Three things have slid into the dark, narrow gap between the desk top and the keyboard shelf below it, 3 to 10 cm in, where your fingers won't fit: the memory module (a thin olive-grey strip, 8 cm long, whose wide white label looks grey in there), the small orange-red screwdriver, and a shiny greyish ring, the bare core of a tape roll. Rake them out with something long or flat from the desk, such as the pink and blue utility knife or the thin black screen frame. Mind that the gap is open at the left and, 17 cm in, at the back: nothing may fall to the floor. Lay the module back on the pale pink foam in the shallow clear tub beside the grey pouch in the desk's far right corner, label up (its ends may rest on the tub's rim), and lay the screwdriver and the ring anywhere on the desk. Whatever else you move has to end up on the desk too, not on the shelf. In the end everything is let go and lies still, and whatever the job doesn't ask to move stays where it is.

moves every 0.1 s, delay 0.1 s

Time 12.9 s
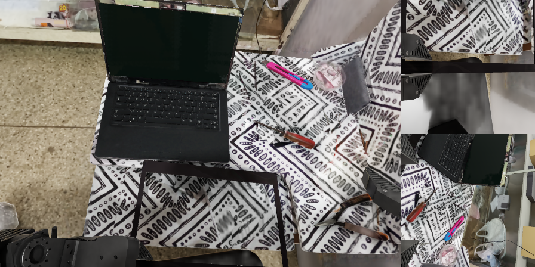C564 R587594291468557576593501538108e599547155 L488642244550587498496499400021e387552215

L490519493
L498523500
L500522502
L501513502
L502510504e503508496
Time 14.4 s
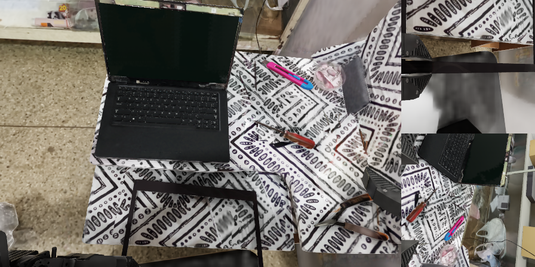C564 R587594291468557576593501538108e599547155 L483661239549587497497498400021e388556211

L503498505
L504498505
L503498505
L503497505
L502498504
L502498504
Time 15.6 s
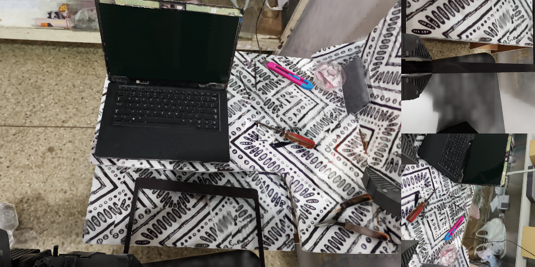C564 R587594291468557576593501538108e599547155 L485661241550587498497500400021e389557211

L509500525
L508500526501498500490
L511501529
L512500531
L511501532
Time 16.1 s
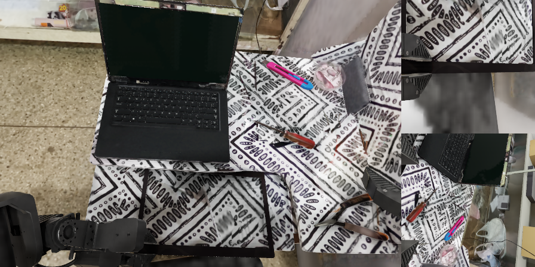C564 R587594291468557576593501538108e599547155 L491661255550586499498500400021e394564218

L512501533500498500490
L511500531e516514512
L511501531e517514513
L513501533
L511501531500498501490
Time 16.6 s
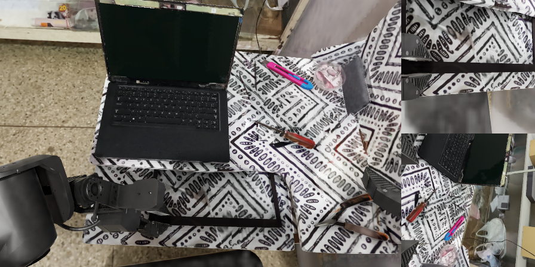C564 R587594291468557576593501538108e599547155 L498661271551586500500500400021e402570226

L509502530
L510502529
L506506524
L502510517499499501490
L498514506497499502490
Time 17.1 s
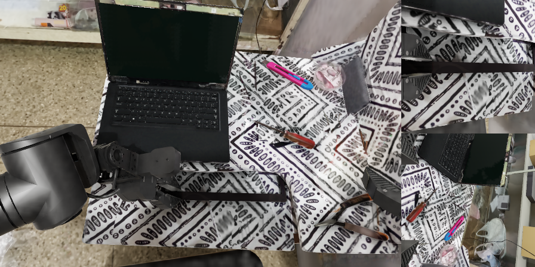C564 R587594291468557576593501538108e599547155 L503662285550587501501500400021e410574234

L499514501497500502490
L499510486
L499505474
L496503466498502500490
L494502467
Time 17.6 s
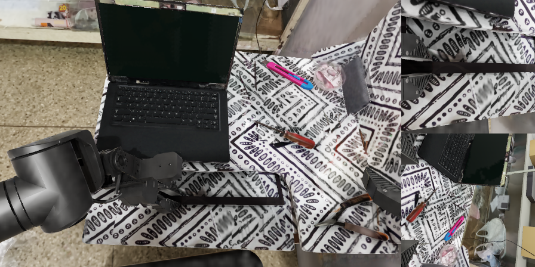C564 R587594291468557576593501538108e599547155 L503666281549587499502498400021e411575233

L491502469e489501479
L490501469498501501490e488500478
L488501469
L487501470
L487501470498500500490
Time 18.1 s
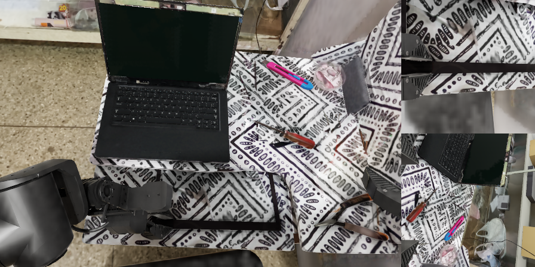C564 R587594291468557576593501538108e599547155 L498666267548588497500497400021e405574224

L488501470
L488501470498501500490
L488501469
L488501469
L488501469498501500490
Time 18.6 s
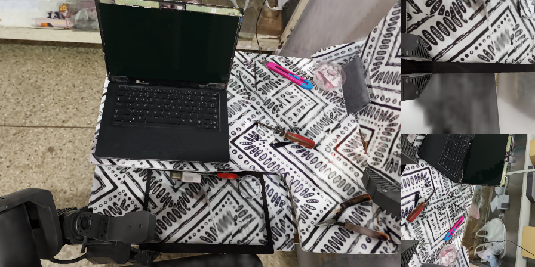C564 R587594291468557576593501538108e599547155 L492666253548588496500496400021e398569216

L493501480
L494501483
L493501480
L492501479498501500490
L496501487
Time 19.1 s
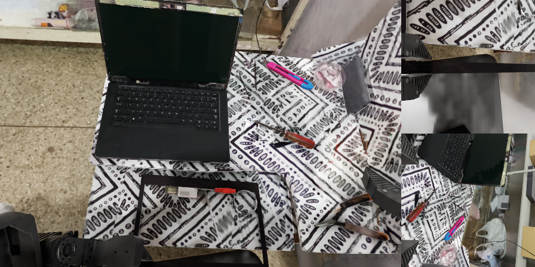C564 R587594291468557576593501538108e599547155 L488666244548588495499494400021e394565212

L496501489
L495501487
L495501487
L496501490
L497501491e500500493
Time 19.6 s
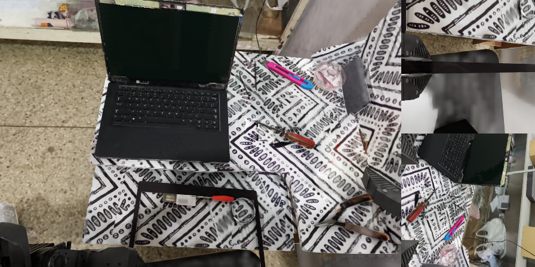C564 R587594291468557576593501538108e599547155 L486666240548587494498494400021e392563210

L497501492e500500493
L497501492
L497501492
L497501493498500501490
L498501495
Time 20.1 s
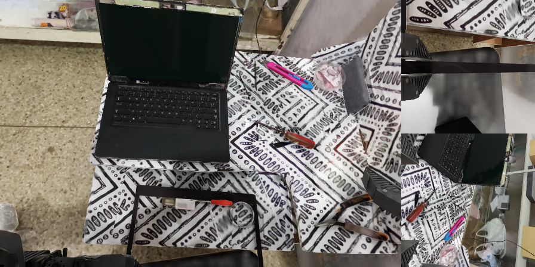C564 R587594291468557576593501538108e599547155 L485666237548587494498494400021e392563207

L498501496
L498501496
L498501496
L499501496
L499501497
L499501498
L499501498
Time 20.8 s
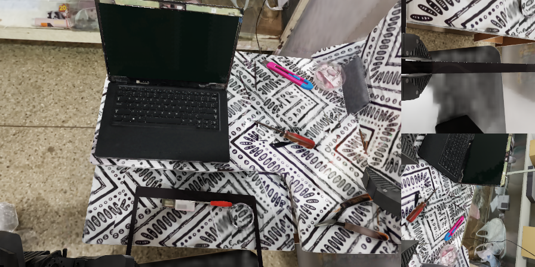C564 R587594291468557576593501538108e599547155 L485666237548588493498493400021e392562207

hold
hold
hold
L502500508
L505500516
L505485515
